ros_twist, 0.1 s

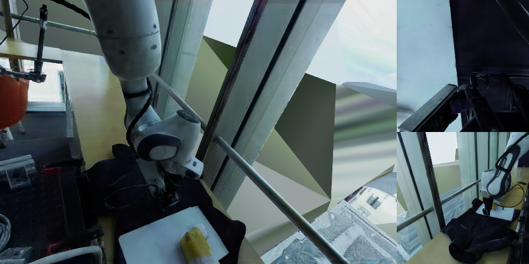R 583 -29 60, 0 -1 -100, -2 100 -1, 34. Camera 297 -409 631, 58 66 -48, 82 -50 29

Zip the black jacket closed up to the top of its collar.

twist: {linear: {x: -0.004, y: 0.003, z: 0.003}, angular: {x: 0.00, y: 0.00, z: 0.00}}
gripper: {position: 0.034}
